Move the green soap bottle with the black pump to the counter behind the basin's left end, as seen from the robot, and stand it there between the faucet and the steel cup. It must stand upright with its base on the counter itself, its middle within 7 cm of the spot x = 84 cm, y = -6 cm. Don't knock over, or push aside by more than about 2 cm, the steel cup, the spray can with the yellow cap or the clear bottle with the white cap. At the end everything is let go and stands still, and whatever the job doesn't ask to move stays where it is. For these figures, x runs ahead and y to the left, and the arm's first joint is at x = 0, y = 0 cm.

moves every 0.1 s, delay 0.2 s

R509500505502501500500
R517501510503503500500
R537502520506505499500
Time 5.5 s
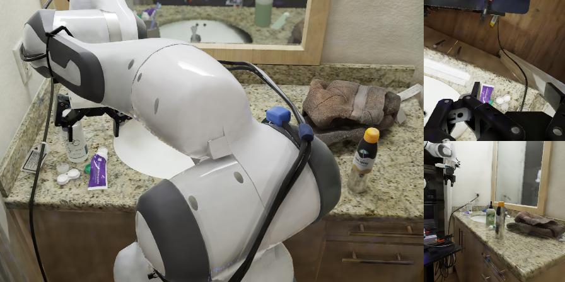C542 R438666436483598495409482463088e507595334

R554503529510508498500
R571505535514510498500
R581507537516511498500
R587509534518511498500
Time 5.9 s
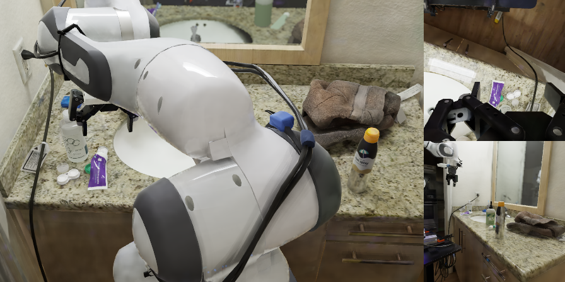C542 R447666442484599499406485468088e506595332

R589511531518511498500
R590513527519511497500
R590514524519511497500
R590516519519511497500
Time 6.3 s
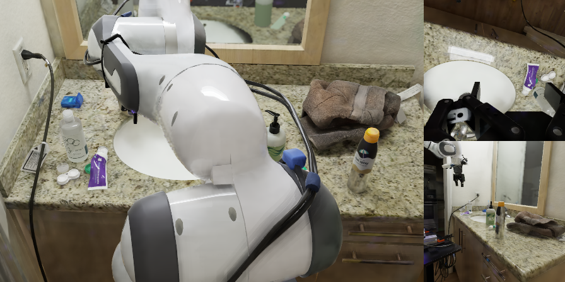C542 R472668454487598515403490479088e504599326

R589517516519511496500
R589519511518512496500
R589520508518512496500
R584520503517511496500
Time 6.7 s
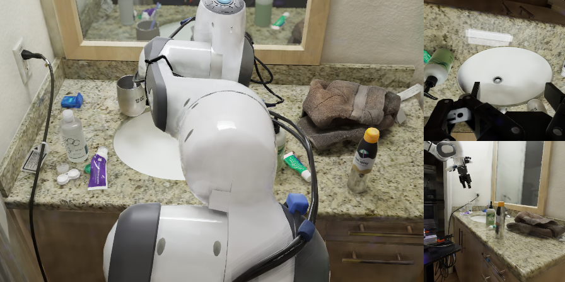C542 R499672461493594532400495492088e500602320

R579520500516510496500
R568518498514508496500
R559517498512507496500
R547515498510506496500
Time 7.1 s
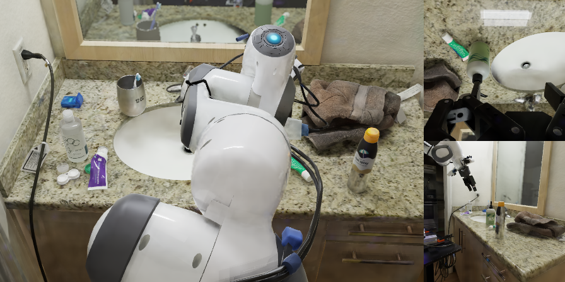C542 R524677463500588547400497505088e496603318

R539513498508505496500
R525509498505502496500
R515506499503501496500
R509503499502500496500
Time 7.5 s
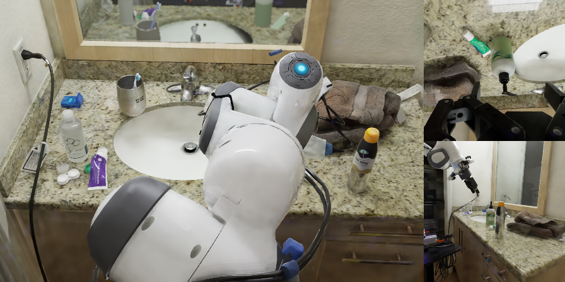C542 R538681462504583555401497512088e495602319

R506502499502499497500
R506502498502499497500
R505501498502499497500
R504502498
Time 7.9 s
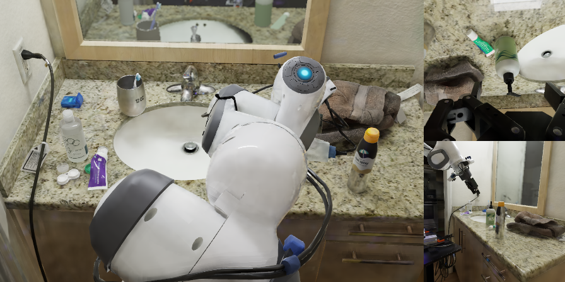C542 R539682462505583556401498512088e495601320

R502501499
R501501499
hold
hold
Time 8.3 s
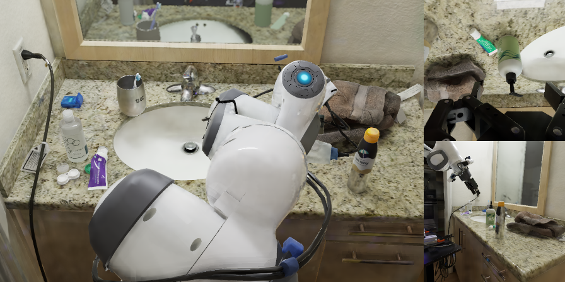C542 R541682462507582557401500512088e495601320

hold
hold
R499503508
R499507515500499500500
R498515529499498500500
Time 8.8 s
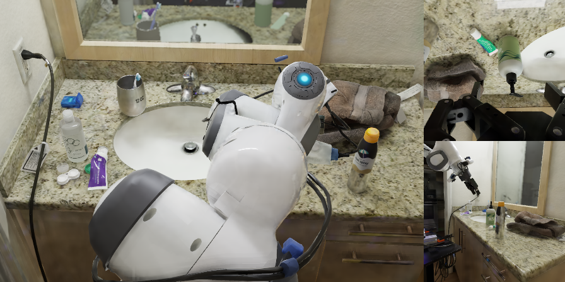C542 R541682462507582557401500512088e495601321

R496522541499497501500
R496526551498496501500
R499528557497496501500
R502529559497497500500
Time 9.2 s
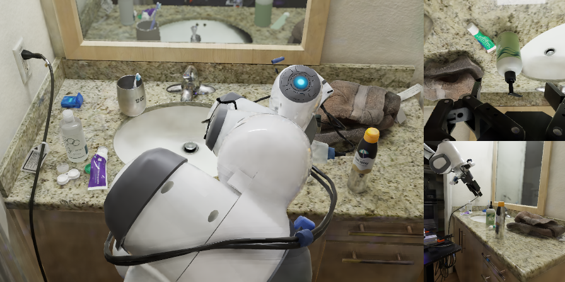C542 R540686467506580559400500510088e500597327

R504530559497497500500
R505531554497498499495
R505530549497499499495
R505525540498499498493
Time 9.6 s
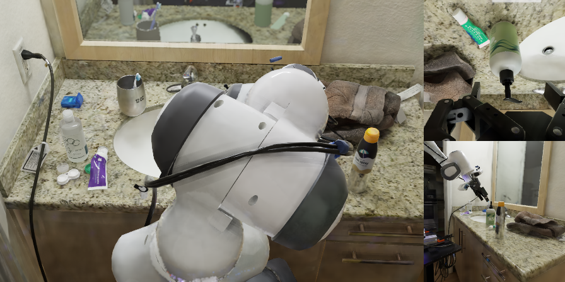C542 R538694481502581559400499505087e510591346

R505520532
R504511523499500498487
R502504517500501499489
R501499513500501500482
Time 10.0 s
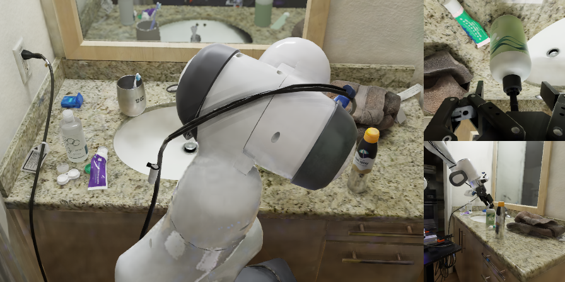C542 R539703490502582557400500504078e515589363

R499497511500500500489
R499496511500500501482
R498496511500500501490
R497497509500500501482
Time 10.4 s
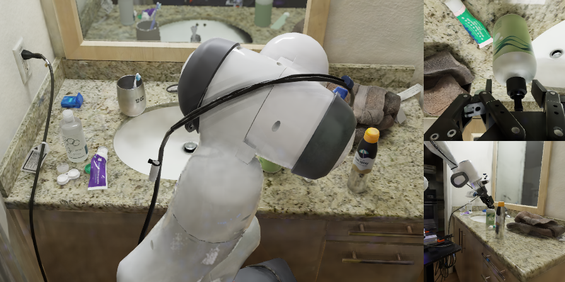C542 R540704491503582557400501504058e515589366

R498499506499500500491
R499501502499500500460
R500502500499500500462
R500502499499500500464
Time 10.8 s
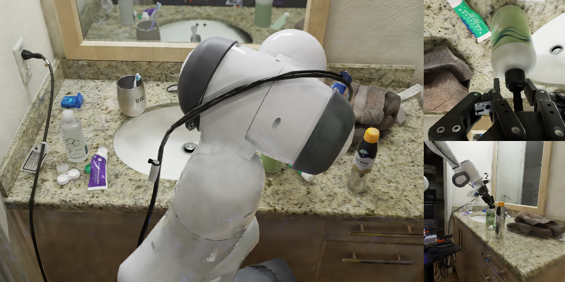C542 R539703494503581558400500504037e515589368

R500501498499500501473
R500501498499500501474
R500501498499500501474
R499501498
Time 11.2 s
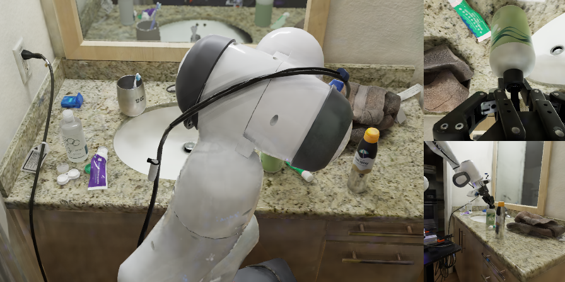C542 R539703494503582558400501504027e515589369

R499501498
R499501498
R499501498
R499495498
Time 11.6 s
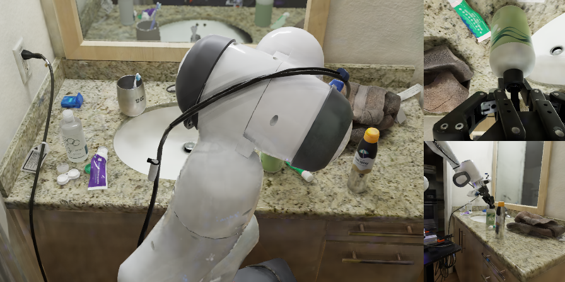C542 R539703494503582557400500504027e514589368

R499488498
R499477498
R499466501
R499461504
R499460505503501500490
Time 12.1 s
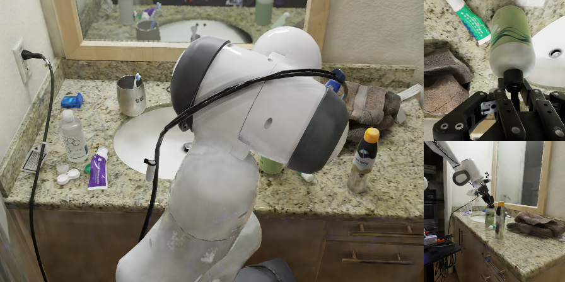C542 R540702493502583555400500504027e513588367

R499469504503501500490
R498478503503501500490
R498485502
R497489502
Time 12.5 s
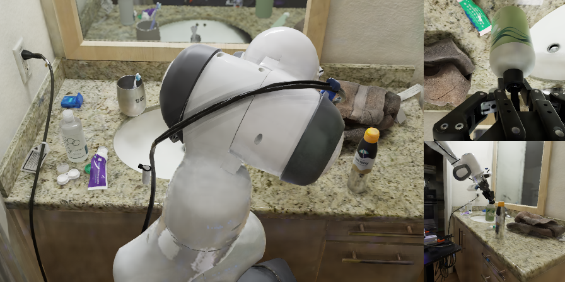C542 R540694493502583555400500504027e510588362

R497490502
R497490503
R497491502
R499493501
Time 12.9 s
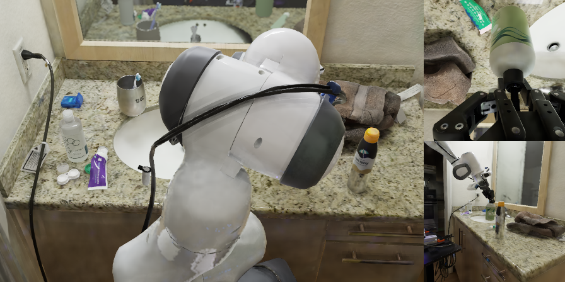C542 R540693493502583556400500504027e510588361

R500496500
hold
hold
R499502499
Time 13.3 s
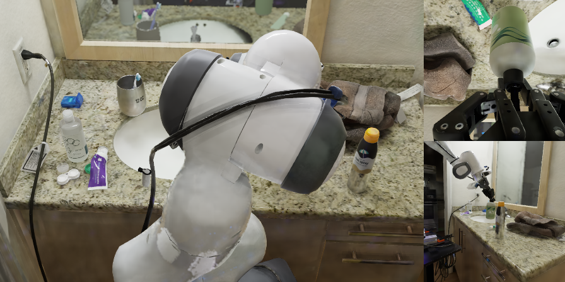C542 R540690494503582557400500505027e511588359

R499502499
R499502499
R499502500
hold
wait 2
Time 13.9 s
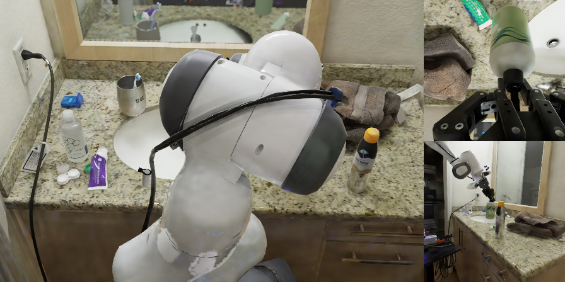C542 R539691494503582557400500505027e511588359

hold
R492496506500499500490
R485492512500498500490
R469483523500496500490
R458476533500495500490
R446468544500494500490
R440463551500493499490
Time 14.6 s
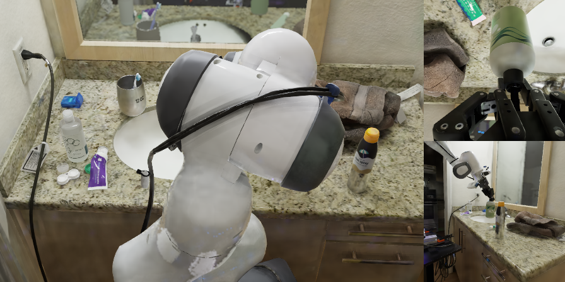C542 R534688496501582558400500502027e510588360

R437463556499493499490
R436464558499494499490
R436467561499494499490
R436469563499494500490
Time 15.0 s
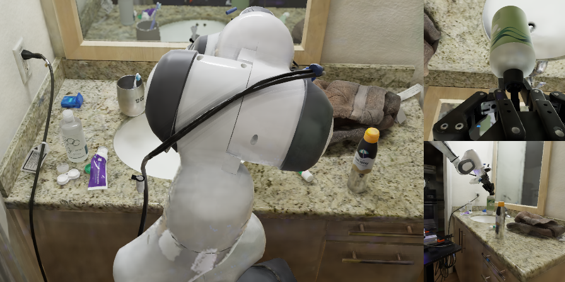C542 R514677509496581559400500494027e506587364

R435474567498495500490
R434477570498495500490
R434482574498496499490
R433486577499497499490
